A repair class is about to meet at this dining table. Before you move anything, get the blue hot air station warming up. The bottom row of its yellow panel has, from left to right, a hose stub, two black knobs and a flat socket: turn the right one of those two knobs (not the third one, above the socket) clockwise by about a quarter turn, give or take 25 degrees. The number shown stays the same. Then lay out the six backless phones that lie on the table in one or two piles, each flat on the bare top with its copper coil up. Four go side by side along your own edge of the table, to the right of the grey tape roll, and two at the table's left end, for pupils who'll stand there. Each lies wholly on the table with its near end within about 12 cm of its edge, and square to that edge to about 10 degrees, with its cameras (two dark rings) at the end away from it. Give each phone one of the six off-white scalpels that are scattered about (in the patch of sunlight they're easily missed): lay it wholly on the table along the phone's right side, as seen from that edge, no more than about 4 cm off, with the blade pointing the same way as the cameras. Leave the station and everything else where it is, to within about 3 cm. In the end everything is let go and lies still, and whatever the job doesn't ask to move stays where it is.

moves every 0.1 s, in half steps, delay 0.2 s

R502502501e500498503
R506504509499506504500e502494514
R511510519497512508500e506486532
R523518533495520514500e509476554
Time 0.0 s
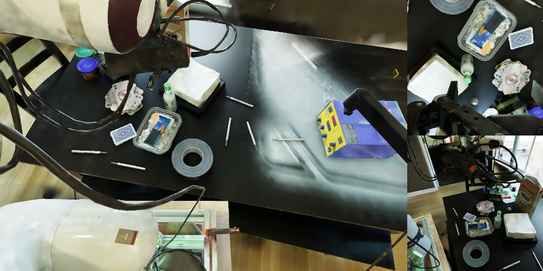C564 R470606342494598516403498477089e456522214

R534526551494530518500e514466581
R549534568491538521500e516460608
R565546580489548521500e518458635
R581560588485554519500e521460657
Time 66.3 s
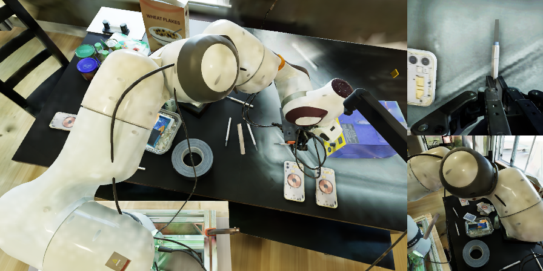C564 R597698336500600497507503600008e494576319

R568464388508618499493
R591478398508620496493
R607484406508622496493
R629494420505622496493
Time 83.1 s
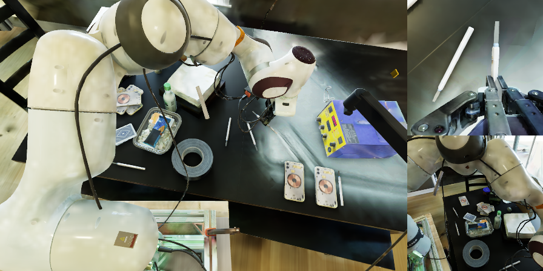C564 R570690355500600498578502563008e473564324

R591486371504560498493
R593488372504560498493
R596492372503558500493
R599498371501558498493
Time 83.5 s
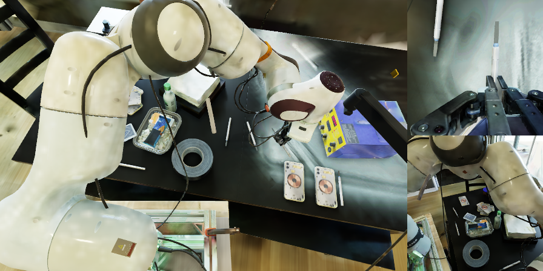C564 R583689333500600499593501536008e482563320

R601506371501558498493
R598518381500556497493
R597528393498554499493
R579534430497542498493
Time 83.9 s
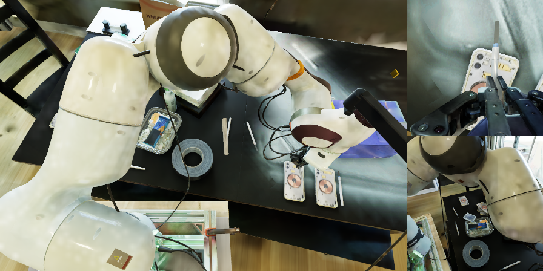C564 R595689311499600501600501507008e492564315

R563536460497530498493
R544538491497516498493
R533540510497508498493
R527538518
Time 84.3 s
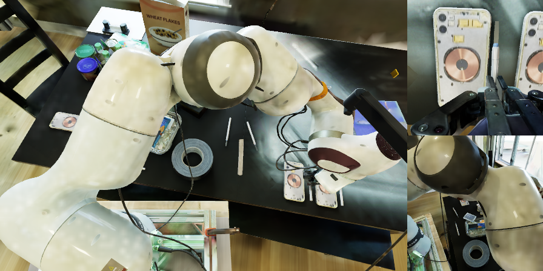C564 R603692297499600501599502485008e500569312

R526532515
R529524512
R531518509
R532510507
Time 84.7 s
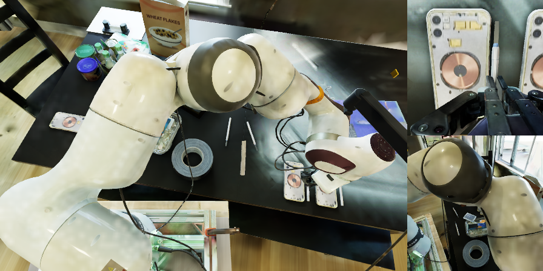C564 R603697297498600501599502483008e502572312

R532508507
R530506508
R528506509
R528506509
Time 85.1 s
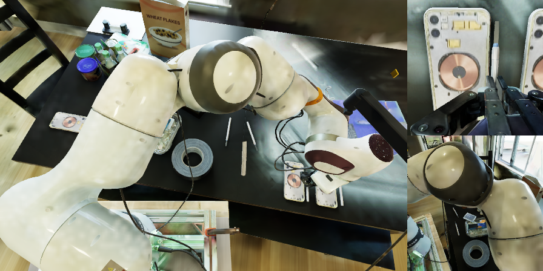C564 R603698297498600500599502483008e502574312

R528506509
R525506507
R520506503
R512504501
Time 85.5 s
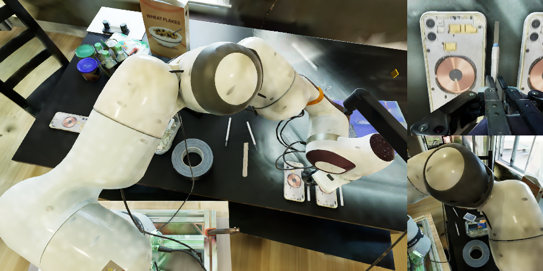C564 R605698298499600501599502483008e503574312

R506502499
hold
hold
R497496500
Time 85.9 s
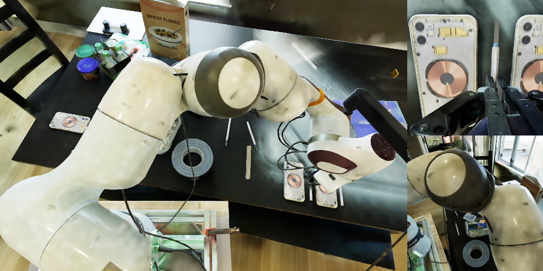C564 R607699298500600500599500483008e504576312

R497496500
R497496500
R497496500
R497496500
R497496500
R497496500
R497502500
R499506502
R499510502
R499512502
R500510500500500500514
R501510498500500500513
R501508498500500500513
R502508497
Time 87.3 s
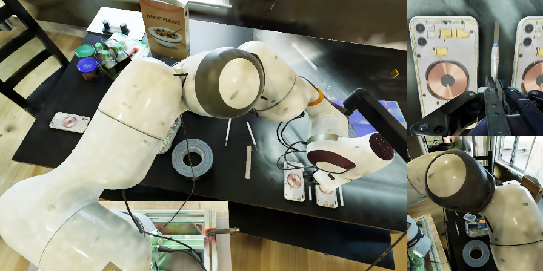C564 R607700299500600500599500483012e504576312

R502508497
R502506497
R501506498
hold
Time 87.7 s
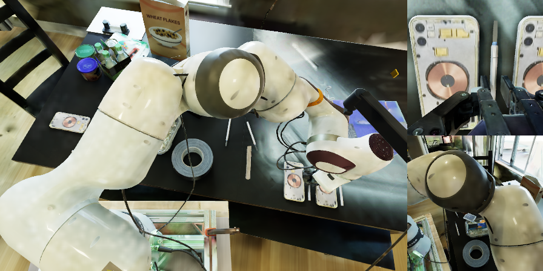C564 R606700298500600500599500483021e504576312

hold
hold
hold
R499476504
